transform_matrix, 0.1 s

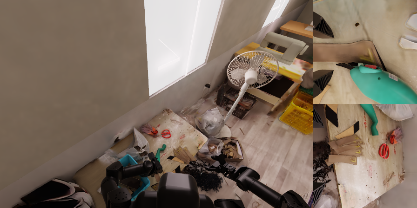R 410 -295 234, 57 47 -67, 64 -77 0, 88. L 349 97 25, 0 -1 -100, 47 -88 1, 57. Camera -62 69 1410, 66 4 -75, 6 -100 0
right matrix: 0.519 0.638 0.569 0.410 0.430 -0.770 0.471 -0.295 0.738 0.000 -0.674 0.234; gripper: 0.088
left matrix: 0.884 0.467 0.002 0.349 0.467 -0.884 -0.011 0.097 -0.004 0.011 -1.000 0.025; gripper: 0.057

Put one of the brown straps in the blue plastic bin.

right matrix: 0.519 0.638 0.568 0.411 0.430 -0.770 0.472 -0.296 0.739 0.000 -0.674 0.234
left matrix: 0.888 0.459 0.001 0.348 0.459 -0.888 -0.010 0.097 -0.004 0.010 -1.000 0.022; gripper: 0.056
